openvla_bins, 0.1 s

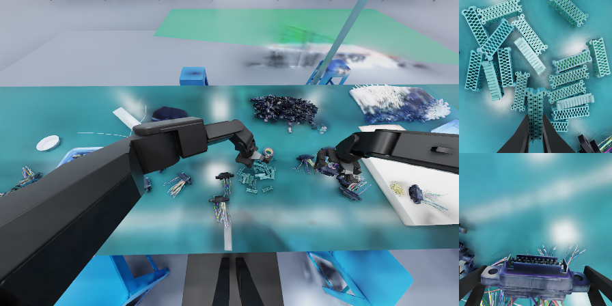R 417 73 548, -8 62 78, -96 -27 11, 93. L 96 60 620, 24 65 72, -50 72 -48, 12. Base. Camera 628, 0 -50 -87

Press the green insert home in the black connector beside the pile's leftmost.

107 122 125 118 125 147 132 120 124 124 119 120 106 0 128 128 128
